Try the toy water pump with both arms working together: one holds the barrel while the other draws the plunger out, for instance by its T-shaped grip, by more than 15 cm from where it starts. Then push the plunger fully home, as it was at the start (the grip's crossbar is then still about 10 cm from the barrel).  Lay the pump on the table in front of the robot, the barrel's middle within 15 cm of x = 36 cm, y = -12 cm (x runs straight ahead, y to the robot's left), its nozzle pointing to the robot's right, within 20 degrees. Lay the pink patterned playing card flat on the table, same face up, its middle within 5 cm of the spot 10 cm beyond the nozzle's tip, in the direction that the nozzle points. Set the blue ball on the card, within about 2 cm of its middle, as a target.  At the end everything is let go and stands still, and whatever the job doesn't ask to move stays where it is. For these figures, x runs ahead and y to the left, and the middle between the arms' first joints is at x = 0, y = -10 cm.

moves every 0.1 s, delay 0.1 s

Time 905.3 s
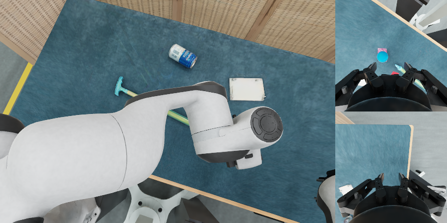C577 R615680229500600500470500404048e531562164 L544688267498600501403498478085e440573239

hold
hold
hold
hold
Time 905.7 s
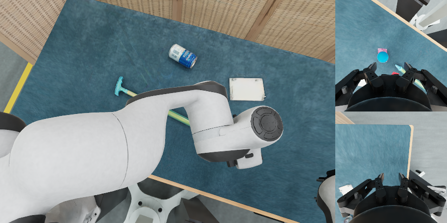C577 R615680229500600500470500404048e531562164 L544689267498600501403498478085e440573239

hold
hold
hold
hold
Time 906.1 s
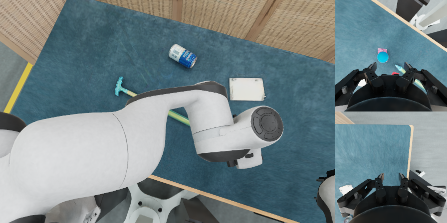C577 R615680229500600500470500404048e531562164 L544689267498600501402498478085e440573239

hold
hold
hold
hold
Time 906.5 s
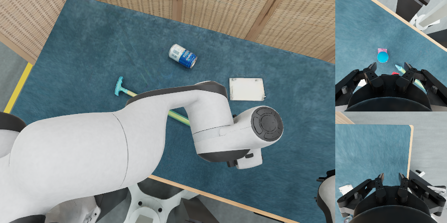C577 R615680229500600500470500404048e531562164 L544689267498600501402498478085e440573239

hold
hold
